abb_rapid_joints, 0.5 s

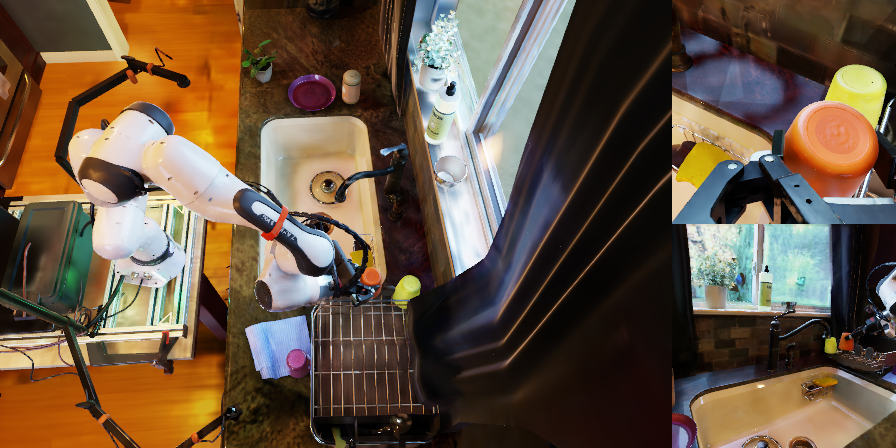R joints 1 12 -21 -126 98 143 48, 645 -149 170, 76 30 -58, 44 -89 12, 63. Camera 522 -549 1284, 3 45 -89, 100 -3 2
MoveAbsJ [1.1,11.6,-21.3,-125.8,97.6,143.5,47.5], vmax, fine, tool0;
g_MoveTo 62.7;

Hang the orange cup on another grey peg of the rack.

MoveAbsJ [-0.1,14.3,-21.3,-125.6,100.2,139.9,43.9], vmax, fine, tool0;
g_MoveTo 22.9;
